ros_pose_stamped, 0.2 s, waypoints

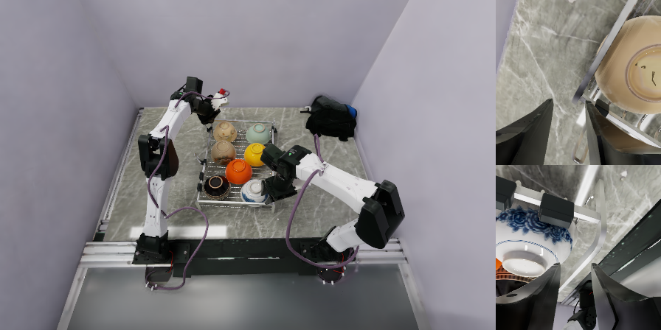R 174 -84 120, -3 7 -100, -94 -35 0, 36. L 579 155 111, 45 -47 -76, -87 -41 -27, 37. Camera -123 9 855, 51 -2 -86, -2 -100 2
right_pose: {position: {x: 0.1741, y: -0.0840, z: 0.1203}, orientation: {x: -0.822, y: 0.569, z: 0.031, w: 0.019}}
right_gripper: {position: 0.0359}
left_pose: {position: {x: 0.5785, y: 0.1546, z: 0.1110}, orientation: {x: 0.766, y: -0.541, z: 0.343, w: 0.065}}
left_gripper: {position: 0.0368}

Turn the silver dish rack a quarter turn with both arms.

right_pose: {position: {x: 0.1686, y: -0.0885, z: 0.1193}, orientation: {x: -0.819, y: 0.573, z: 0.032, w: 0.004}}
right_gripper: {position: 0.0358}
left_pose: {position: {x: 0.5817, y: 0.1536, z: 0.1212}, orientation: {x: 0.752, y: -0.546, z: 0.362, w: 0.070}}
left_gripper: {position: 0.0366}
